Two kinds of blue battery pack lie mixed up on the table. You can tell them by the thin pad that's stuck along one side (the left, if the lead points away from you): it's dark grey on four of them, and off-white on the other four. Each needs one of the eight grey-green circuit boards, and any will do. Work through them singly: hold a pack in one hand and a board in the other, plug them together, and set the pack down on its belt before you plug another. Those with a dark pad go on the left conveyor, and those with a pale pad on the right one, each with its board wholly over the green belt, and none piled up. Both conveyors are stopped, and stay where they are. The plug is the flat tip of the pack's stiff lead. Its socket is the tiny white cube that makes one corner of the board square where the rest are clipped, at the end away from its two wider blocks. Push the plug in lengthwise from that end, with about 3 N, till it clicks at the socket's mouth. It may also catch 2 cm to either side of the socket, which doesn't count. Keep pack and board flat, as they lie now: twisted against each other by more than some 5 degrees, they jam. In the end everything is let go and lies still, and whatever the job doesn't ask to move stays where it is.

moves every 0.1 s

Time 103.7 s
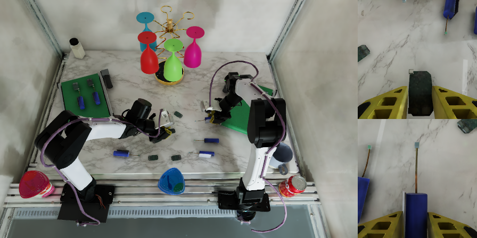C561 R536722375447584484483508598022 L496720366577562515526492404023

R485496479494494502490 L512483502504493497490
R485496480494496502490 L513483502504494497490
R486494483495497502490 L512483503504495497490
R488494485495498502490 L509484505504495497490
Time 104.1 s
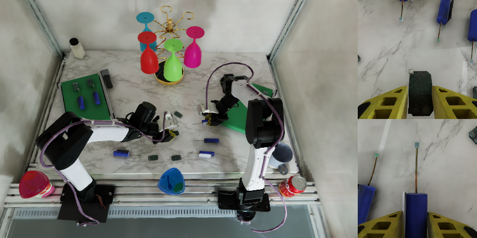C561 R533723372448583480479510597022 L500720363577562516526492404023

R489493487496498502490 L508484506503495497490
R489492487496499502490 L508485506503495498490
R489492487496499502490 L509485505503495498490
R489492488496499502490 L509485505504495498490
